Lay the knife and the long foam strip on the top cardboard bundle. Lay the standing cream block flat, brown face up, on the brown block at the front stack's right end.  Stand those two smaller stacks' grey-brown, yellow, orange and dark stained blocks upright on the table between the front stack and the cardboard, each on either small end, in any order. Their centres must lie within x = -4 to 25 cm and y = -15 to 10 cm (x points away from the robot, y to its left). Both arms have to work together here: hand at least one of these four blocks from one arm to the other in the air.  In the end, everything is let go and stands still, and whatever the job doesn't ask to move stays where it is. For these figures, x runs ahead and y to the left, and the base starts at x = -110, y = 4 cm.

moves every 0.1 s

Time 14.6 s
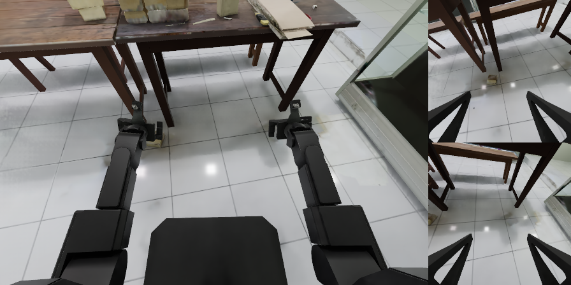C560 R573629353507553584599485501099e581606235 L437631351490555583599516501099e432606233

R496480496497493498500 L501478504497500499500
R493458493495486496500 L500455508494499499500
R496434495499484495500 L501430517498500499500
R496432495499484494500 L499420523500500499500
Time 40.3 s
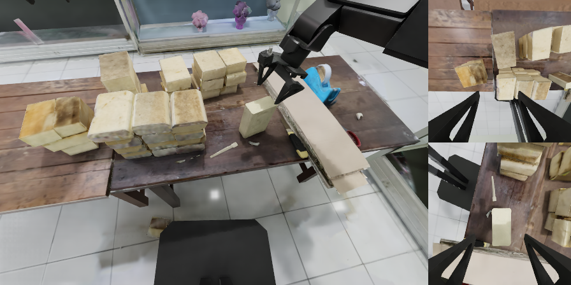C560 R540588345468593484458502591088e600518305 L411541359500600508598498518068e394480280

R500496503 L475533483497496500493
R500497502 L479531484497497500493
R499496502e496486502 L480529485498498500500e482519491
R499497502e496485502 L479530484498497500493e481521490
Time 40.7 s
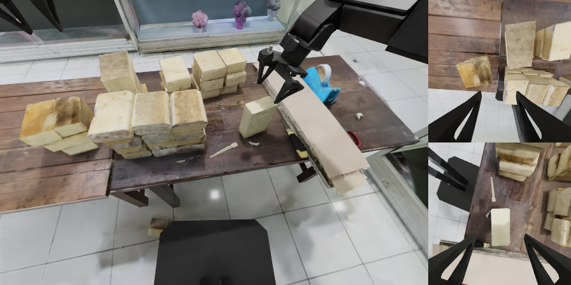C560 R541587346468593485459501591088e600517305 L401553353499600505597500523059e387486277

R501498501 L481530484498496498493
R497500498 L482526486499497499500
R497501498 L481525487499498500494
R498501498 L479528485498497500494
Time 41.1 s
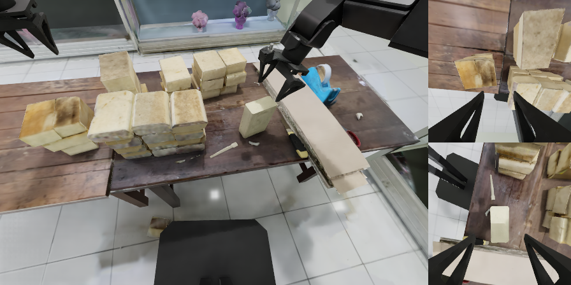C560 R541586347469594485459501591088e599515305 L394563348500600504596499528050e382493273

R499501498e496489502 L479529484498497500500
R499501498e495487502 L479530483498497500493e487520489
R502497500 L479530484498497500493e487521489
R498496502 L483527486498497498500
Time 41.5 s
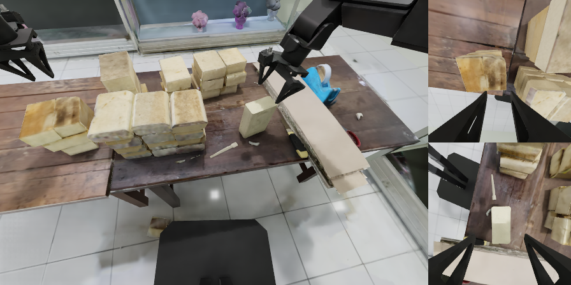C560 R541587346470594484459502591088e598512306 L386576342500600500595500531041e378499270

R498498501 L488514492
R499498501 L489509495500497500493
Re496488501 L488510495501497500493
Re496487501 L487513493
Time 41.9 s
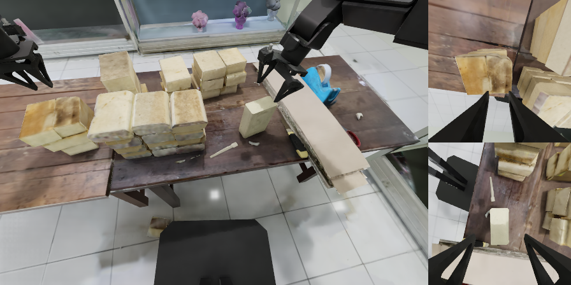C560 R540586346468594485459501591088e598511306 L383581340500600500595500533034e377502269

R502500499 L488511493499498500500
R500502499 L490508496
R499502498 L492506497500498500500
L492506496
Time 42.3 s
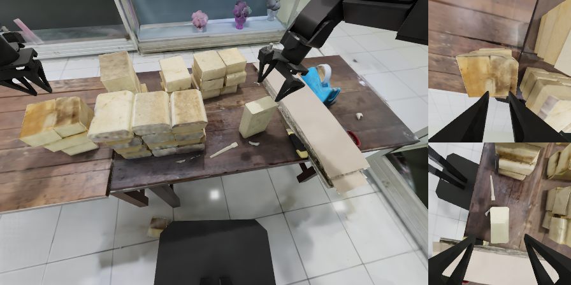C560 R541586346469594485459501591088e597509306 L381584339499600500594500533034e376503268

R500502499 L492506495
Re495490501 L492506495499498499500
Re495489501 L493505496
R503497501 L494503498e497506496
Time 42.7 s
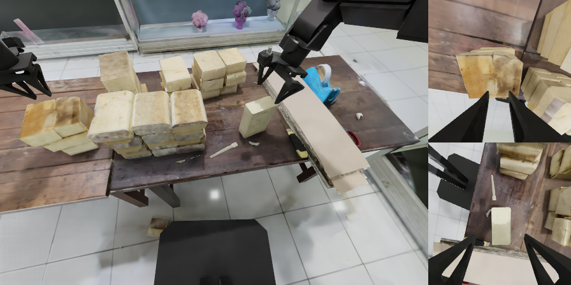C560 R541588346469594484458502591088e596507307 L379586337500600499594500534034e375504268

R500497501 L495501498e497505496
R499498501 L496500500
R500498501 L496498500
R501498501 L497498500
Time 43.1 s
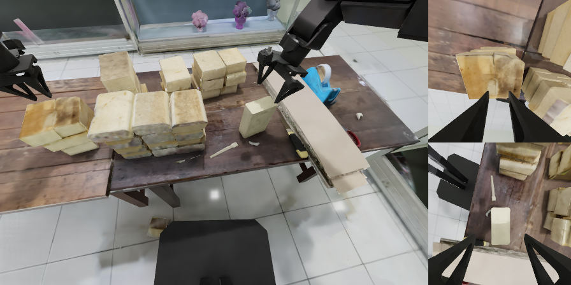C560 R540587346469594484458501591088e596507307 L379587337501600499594500535034e375505267

R501498501 L497498500
L497499500
L498499500
hold
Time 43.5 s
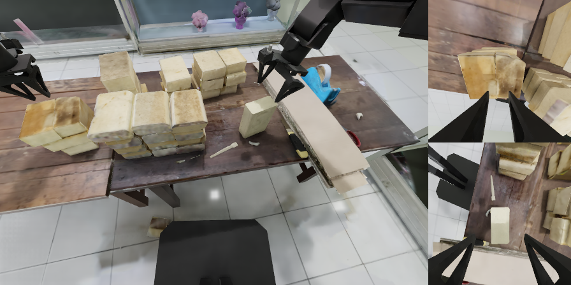C560 R540587346469594485459501591088e596507307 L378586337501600499594500535034e375505267

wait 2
L499502500500499500500
L499505500
L498506499
L499507500
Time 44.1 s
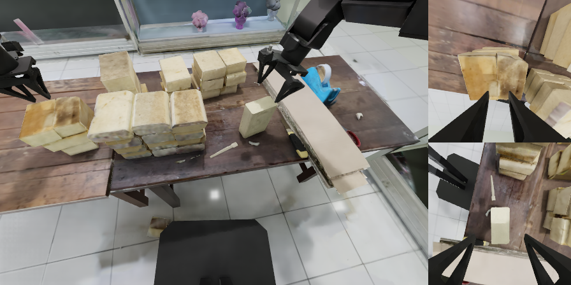C560 R541587346469594485459501591088e596507307 L377588337500600499593500536034e375506267

L500507500500499500500
L500506500
L501506501
L500507502501499500500
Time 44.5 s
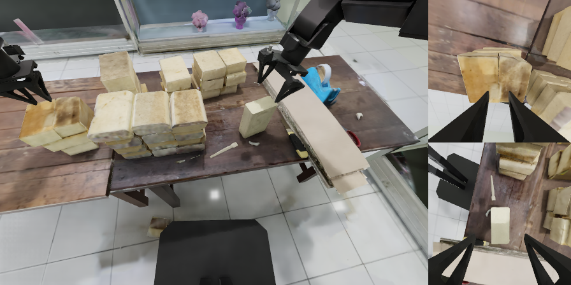C560 R541587346469594485459501591088e596507307 L376590337500600500593500538034e375507267

L501506501
L501506500
L501506502
L501506501
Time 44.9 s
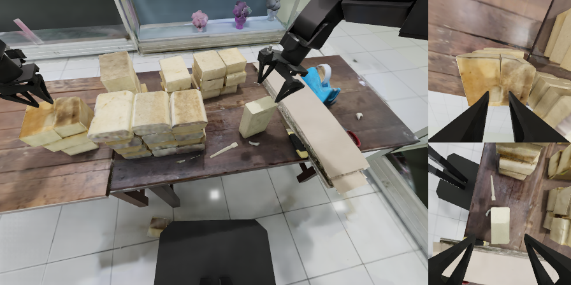C560 R541587346469594485459501591088e596507307 L375593336500600500592500539034e375508268

L501506501499499500500
L501507502
L502507502
L503507502
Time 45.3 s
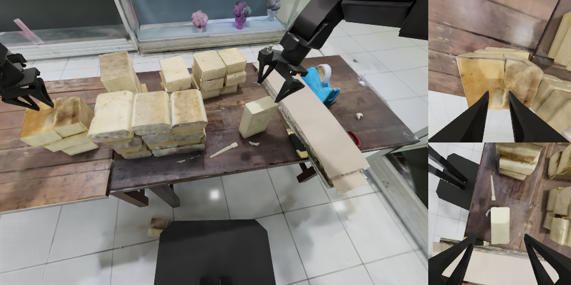C560 R541587346469594485459501591088e596507307 L374595336500600499592501540034e375509268

L505506503
L505505503
L505506503
L505507504
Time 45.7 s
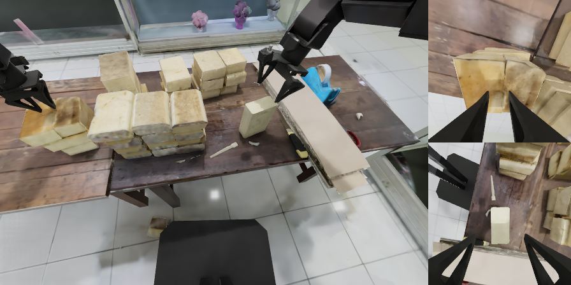C560 R541587346469594485459501591088e596507307 L374597336500600500592500540034e375510269

L505506503
L505505503
L505506503
L504506502
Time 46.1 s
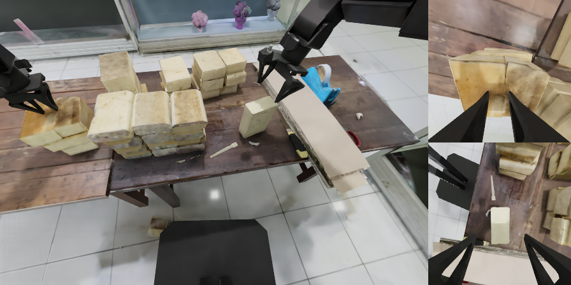C560 R541587346469594485459501591088e596507307 L374599336500600499592500540034e376511269

L505506503
L505507503
L500500500500500500500
L500500500
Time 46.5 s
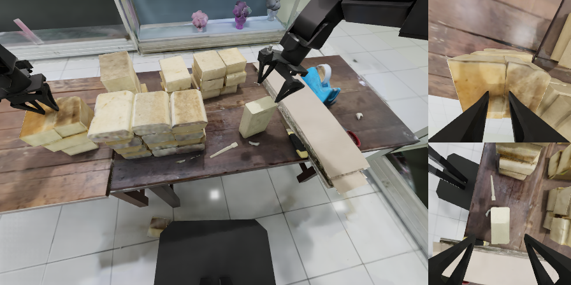C560 R541587346469594485459501591088e596507307 L374600336500600500591500540034e376511270

hold
L502500502
R500513500
R500526501500499501500
R500532499 L501500501500500500524
R498534497 L501500501500500500524
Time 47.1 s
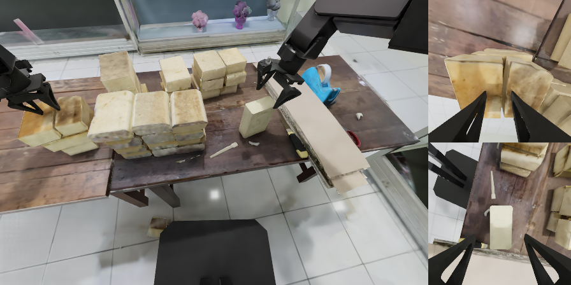C560 R541593346469594485457500590088e596511307 L374600336500600500591500541043e376511270

R498525501 L501500501500500500515
R497519502
R498519502500501500495
R498521501500501500495 L502500500
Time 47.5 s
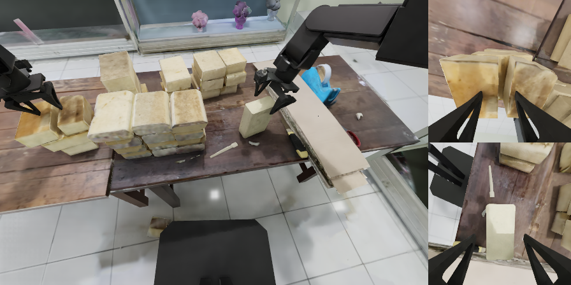C560 R541601347469594486457500590085e595516308 L374600336500600500591500541057e376511270

R498515500499501500492 L502494500
R498508499499501500492e494501503 L502488500
R498503501499501501494e495498503 L500482501
R501504499 L501478502
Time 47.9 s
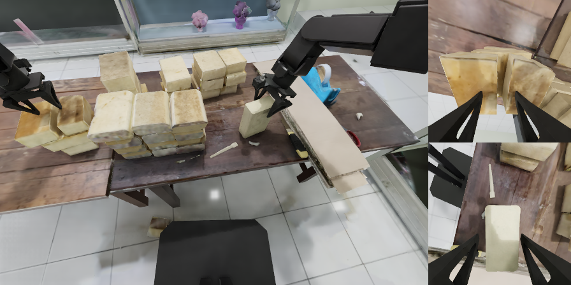C560 R541605346468593484457501590075e594518308 L375598336501600498591500541057e376510270

R499500503 L500477504
R499500504 L498480501
R500500503 L496483500
L496485500
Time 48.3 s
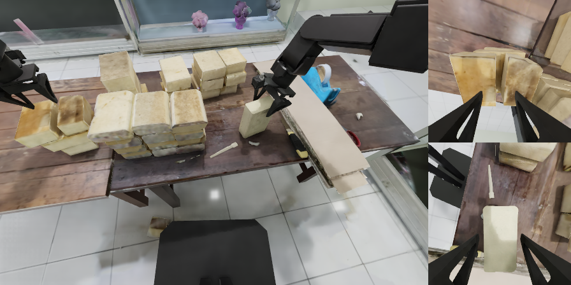C560 R541605346468593484458501591075e593518309 L375593336501600499591500541057e375508268

L497486500
L497485500
L497485500
L497488501
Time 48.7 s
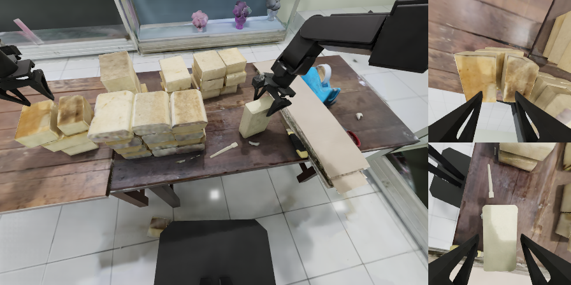C560 R541605346468594484458501591075e593518309 L375590337501600499591500540057e375507268

R499500499500500500495 L497491501
R500500499500500500495 L497493500
R499499499500500500492 L497493500
R499499499500500500492 L497493500
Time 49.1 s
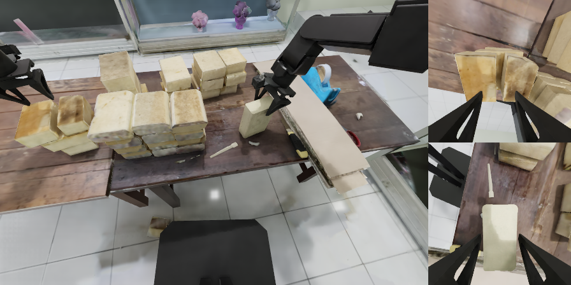C560 R541605347469594485458501591065e593518309 L375589337501600499591500540057e375507267

R499499499500499500492 L497493500
R499499499500499500492 L498494500
R499499500500500500492 L499496500
R500499500500500500492 L500498500
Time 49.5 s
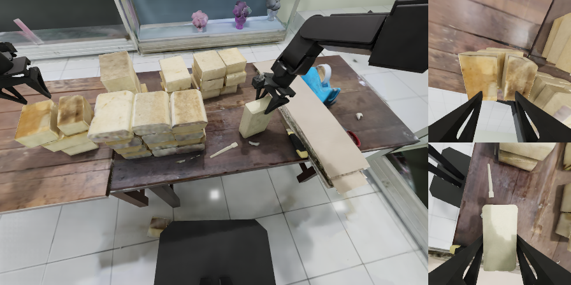C560 R541605347468594485458501591052e593518309 L374588336500600500591500541057e375506267

R500500500500500500492
R500499500500500500492
R500499500500500500492
R499499500500500500492
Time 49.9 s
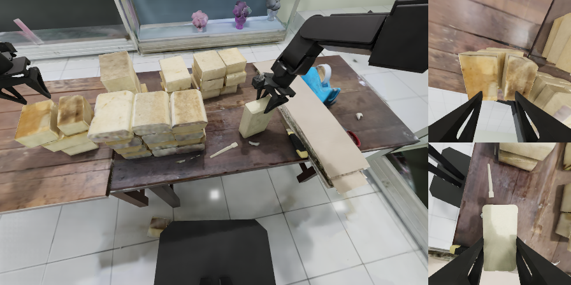C560 R541605347468594485458501591045e593518309 L374588336500600500591500541057e374506266

R500499500500500500492
R500499501500500500495
R500499500500500500495
R500499500500500500506
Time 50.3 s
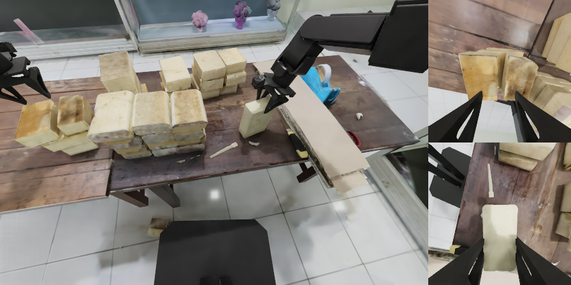C560 R541605347469594485458501591045e593518309 L374588336500600500591500541057e374506266

hold
hold
hold
R498481498503500501508
R496463497506501502500
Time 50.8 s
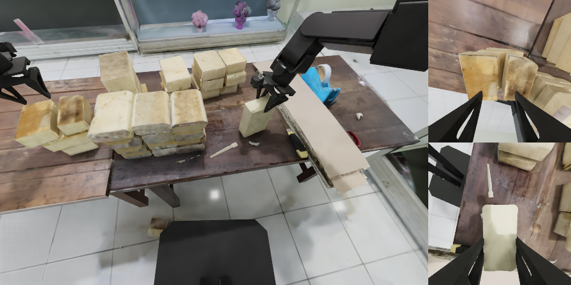C560 R540604347470594486458500591045e593517309 L374588336500600500591500541057e374506266

R494459492513501505500
R495467490518502506500
R491476477515500507500
R486476476515499507500
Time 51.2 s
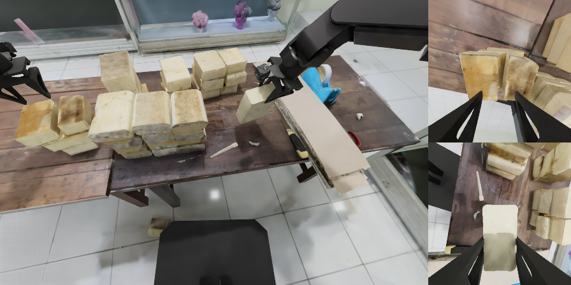C560 R537589345462592511463474589045e608511300 L374588336500600500591500541057e374506266

R485473479517499507500
R487473480518500506500
R488476479517500506500
R486478477516499507500e522514480
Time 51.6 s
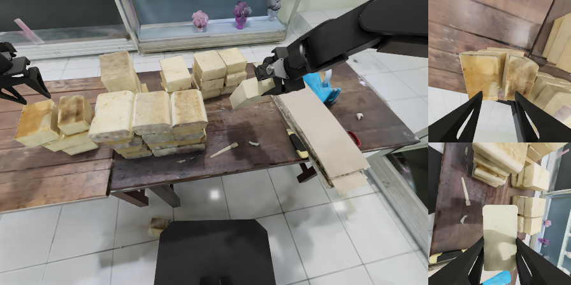C560 R531577342456582537468447579045e617511292 L374588336500600500591500541057e374506266

R486482477516500507500e519518482
R486485477516501507500
R484486476516500506500
R483487477516500506500
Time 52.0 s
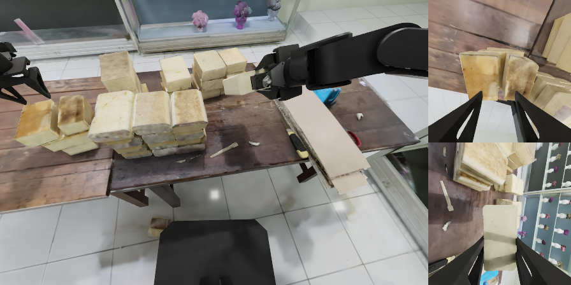C560 R526569337451564559476425562045e621517289 L374588336500600500591500541057e374506266

R482492476515500506500
R482494477515500507500
R474496475513500506500
R468498473511500505500
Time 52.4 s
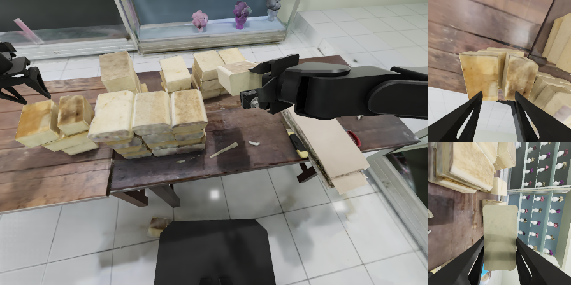C560 R519564332451543575484410541045e619526290 L374588336500600500591500541057e374506266

R466499474508497505500
R468506476507498505500e478536513
R470509480510501504500e473543513
R465513477507499505500
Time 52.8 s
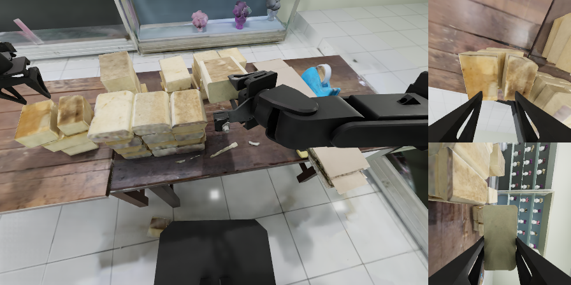C560 R507564325449527582489404525045e609539296 L374588336500600500591500541057e374506266

R464510478508498505500
R468513481509500504500
R466519480508500503500
R468523484507501503500
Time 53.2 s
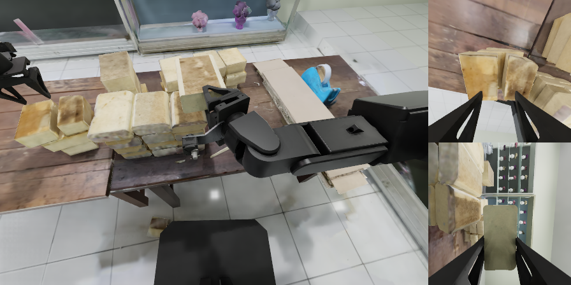C560 R493565318447508584497400507045e595553300 L374588336500600500591500541057e374506266

R472522488507502503500
R477523491506502501500e474537491
R487518495e487526490
R497520500
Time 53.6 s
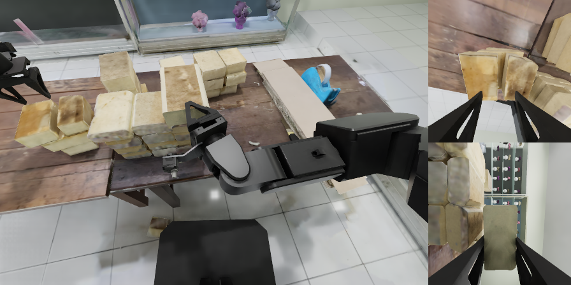C560 R485571314447500585499400500045e585564299 L374588336500600500591500541057e374506266

R500515505
R500516505
R500518502
R499515500e500513491
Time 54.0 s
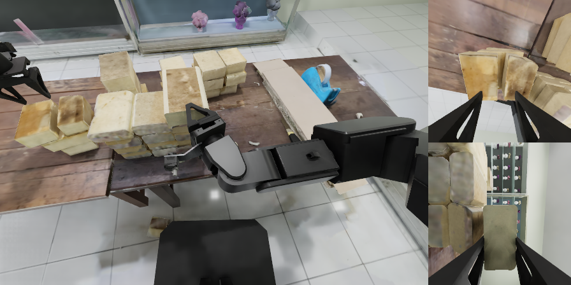C560 R485575316448500585499400499045e585566297 L374588336500600500591500541057e374506266

R500513500e501512491
R501513500
R501511502
R501512501
